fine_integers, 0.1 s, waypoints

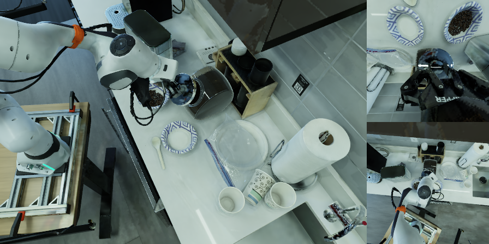R 553 149 198, 41 18 -89, -40 92 1, 42. Camera 544 -410 988, 3 46 -89, 100 -6 0
55342,14851,19824,-5389,26301,1407,4195

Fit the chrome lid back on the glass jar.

57147,14259,19286,-5283,26372,1336,135
